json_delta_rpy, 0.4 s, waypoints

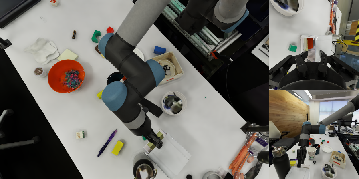R 591 361 148, -10 64 -76, -11 76 64, 44. Camera 646 306 806, -18 -22 -96, -79 61 0

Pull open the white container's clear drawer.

{"arm": {"position": {"x": 5.3, "y": -29.7, "z": -14.9}, "rotation": {"roll": 0.0, "pitch": -0.2, "yaw": 0.0}}}
